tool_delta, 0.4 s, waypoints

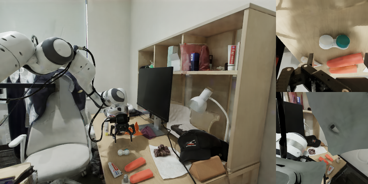R -77 398 742, 12 82 -56, 98 0 22, 88. Camera 461, 0 13 99, 100 -2 0

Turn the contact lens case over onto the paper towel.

R507498524502500503499
